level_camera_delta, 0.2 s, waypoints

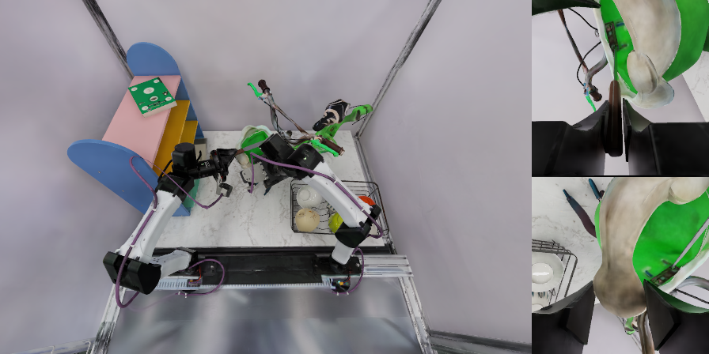R 31 635 439, -34 82 47, -39 -57 72, 56. L -118 608 470, 87 26 42, -30 95 2, 13. Camera 960, 0 85 52, 100 0 0

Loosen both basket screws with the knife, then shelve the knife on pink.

R500500500500500500459 L500500500500500500487
